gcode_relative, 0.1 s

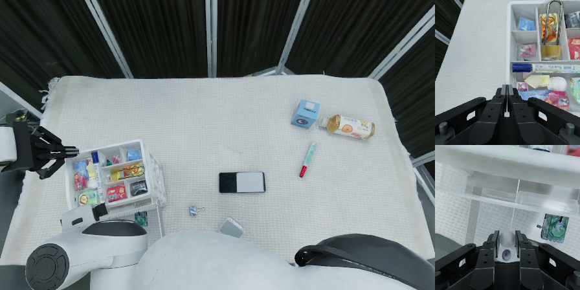R 256 253 126, 15 12 -98, 37 -93 -5, 22. L 457 336 263, 32 -43 -85, -95 -21 -25, 1. Camera 243 -39 851, 36 -1 -93, -2 -100 1

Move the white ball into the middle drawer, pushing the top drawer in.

T1 G91 G1 X0.8 Y0.4 Z-4.5 A0.0 B0.0 C0.0 S0.2
T2 G91 G1 X0.0 Y0.0 Z0.0 A0.0 B0.0 C0.0 S0.0
